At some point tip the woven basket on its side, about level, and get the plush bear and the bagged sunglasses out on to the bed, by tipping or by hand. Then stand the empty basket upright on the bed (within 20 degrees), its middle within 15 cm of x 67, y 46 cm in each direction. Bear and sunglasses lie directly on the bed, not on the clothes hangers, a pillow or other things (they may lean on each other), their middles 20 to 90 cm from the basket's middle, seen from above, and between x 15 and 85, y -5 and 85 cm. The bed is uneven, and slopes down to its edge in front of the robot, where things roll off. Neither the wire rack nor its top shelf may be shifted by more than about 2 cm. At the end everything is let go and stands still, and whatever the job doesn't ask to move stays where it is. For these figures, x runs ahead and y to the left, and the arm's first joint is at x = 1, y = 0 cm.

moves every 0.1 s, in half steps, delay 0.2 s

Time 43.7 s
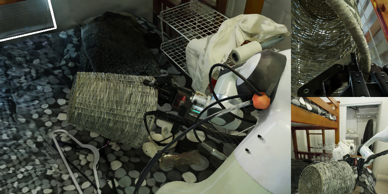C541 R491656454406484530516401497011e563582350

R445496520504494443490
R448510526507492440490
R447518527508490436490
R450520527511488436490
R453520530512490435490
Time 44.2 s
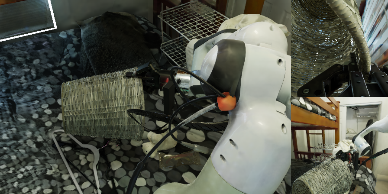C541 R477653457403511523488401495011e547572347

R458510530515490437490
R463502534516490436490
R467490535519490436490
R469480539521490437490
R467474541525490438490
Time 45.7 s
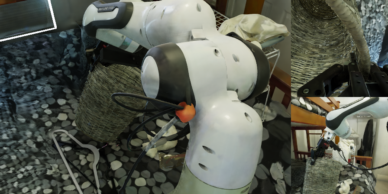C541 R446653466453587514417461461011e522570350

R447516579541482456490
R442522585543480458490
R438526587544478459490
R433530588544476462490
R432532590543476466490
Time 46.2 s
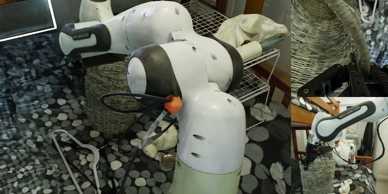C541 R438662473478594525414494449011e515576358

R439522583539478473490
R442526580536478476490
R446530578536476476490
R446534575538476478490
R448542567536476479490
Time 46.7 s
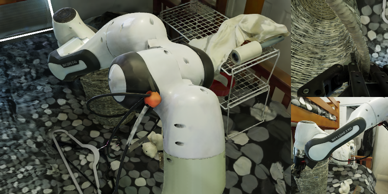C541 R430674481494593537419518444011e505585366

R451548558533476482490
R459526547528478488490
R467520538521480492490
R474510533518482495490
R477496530517484497490
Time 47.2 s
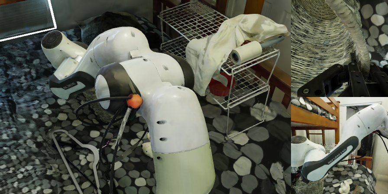C541 R426689486501589546425531442011e498593371

R478496526516484498490
R478496523516484498490
R477492522514484500490
R479490519513486498490
R482486516511488500490
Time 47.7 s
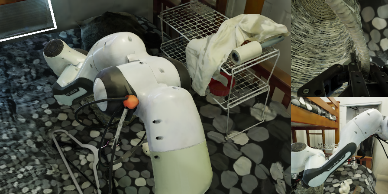C541 R426695487502589546424531443011e497596373

R483486512510490498490
R485488510510490498490
R487492507508492500490
R490496505507492498490
R493500502504494498490
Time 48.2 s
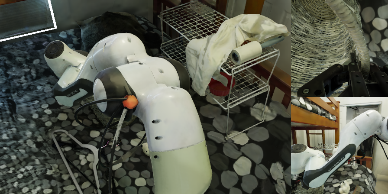C541 R427696487502589546424531443011e497596374

R492500500504492498490
R492500500504492498490
R492500500504492498490
R492500500504492498490
R492500500504492498490
R492500500504492498490
R493500502504492498490
R493500502504494498490
R494498503504494501490
R497498503504494501490
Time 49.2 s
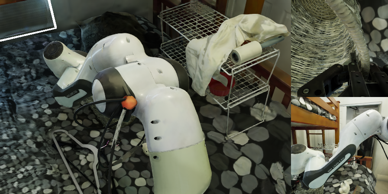C541 R426696487502588547424532443011e496597373

R499496504
hold
hold
hold
hold
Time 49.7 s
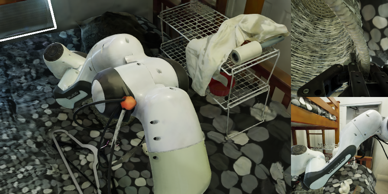C541 R425696488501587548425533442011e496597373

R503498500500500500540
R503498500500500500540
R503498500499500499540
R500496497499500499540
R498496496497500500536
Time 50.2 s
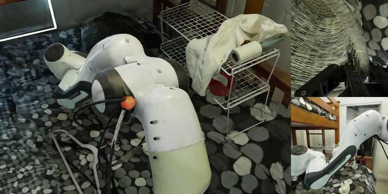C541 R426696488501587549426533442029e496597373

R498496496497500500527
R498496496497500500518
R498496496499500499509
R500496497
R501496499
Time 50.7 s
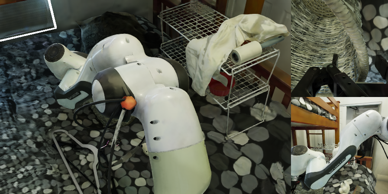C541 R425696488500587549426533442066e496596373

R504498498
hold
hold
hold
hold
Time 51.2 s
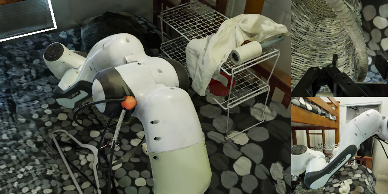C541 R426696488501587549426533442066e496596373

R498484490
R498466482
R500438462
R505416445
R513404427
R520402417
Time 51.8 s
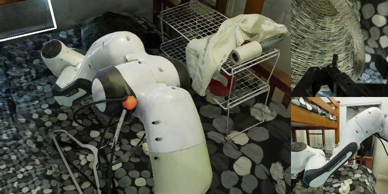C541 R424689485501587549426533442066e498592370

R527406410
R531412406
R529442428
R525470453
R520492475
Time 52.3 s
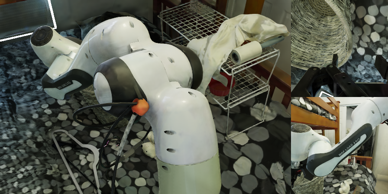C541 R425671472501587549426533442066e501580360

R514506491
R506508500
R497502503
R490496505
R490494505
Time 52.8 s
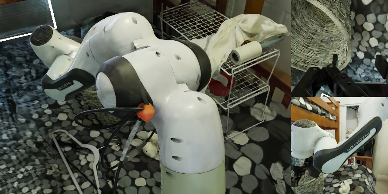C541 R429671468503588548426534442066e503576355

R493496504
R494496503
R497498503
R497498503
R497498503
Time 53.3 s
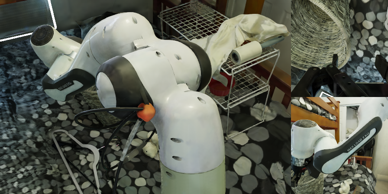C541 R428671469501588548426533441066e503576355

hold
hold
hold
hold
hold
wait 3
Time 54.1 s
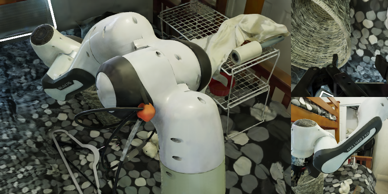C541 R428670469501587549426533442066e503576355

hold
hold
hold
hold
hold
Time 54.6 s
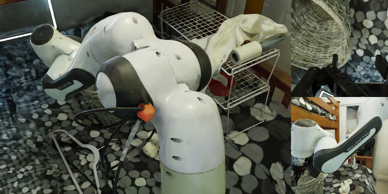C541 R428670469501587549426533441066e503576355

hold
hold
hold
hold
hold
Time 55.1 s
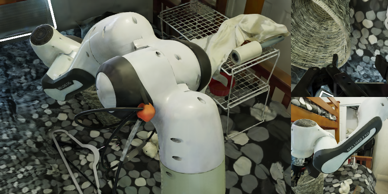C541 R428670469501587548426533441066e503576355

done
